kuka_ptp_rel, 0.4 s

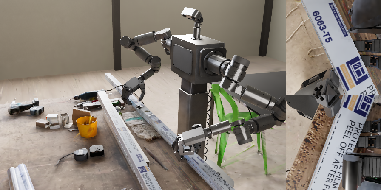R joints -23 51 -48 -132 -39 87 109, 272 -339 43, -19 6 -98, -96 19 20, 46, tips -59 -63 139, -72 -121 139, -43 -128 131, -6 -90 63. L joints -25 -59 -145 131 -116 -38 -112, 253 439 38, -29 -6 -96, 95 8 -29, 46, tips -58 79 132, -66 138 126, -34 141 123, -11 105 32. Camera 943 1678 861, -32 -88 -34, -94 34 0

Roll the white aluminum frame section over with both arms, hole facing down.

R: PTP_REL {A1 -8.43, A2 1.19, A3 -1.53, A4 1.83, A5 -12.69, A6 8.24, A7 -3.18}
R: GRIP(34.4)
L: PTP_REL {A1 -0.11, A2 -7.63, A3 4.08, A4 -1.65, A5 -11.21, A6 -1.35, A7 20.54}
L: GRIP(34.2)
L: SET_thumb({thumb_x -0.5, thumb_y 0.9, thumb_z -1.1})
